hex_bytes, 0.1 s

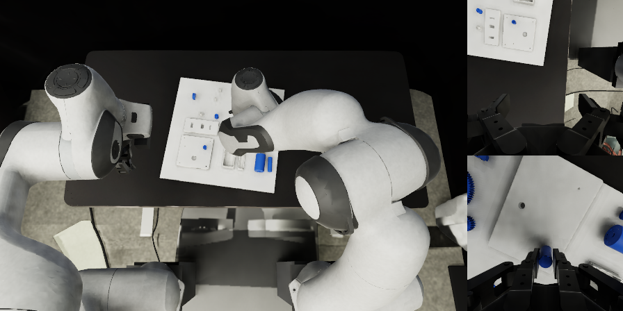R 35 1053 428, 0 100 0, 30 0 -95, 18. L -249 780 266, 1 100 0, 2 0 -100, 85. Camera 1108, 0 95 31, 100 0 0

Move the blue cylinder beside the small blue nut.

800800800800800800FEF800800800800800800003
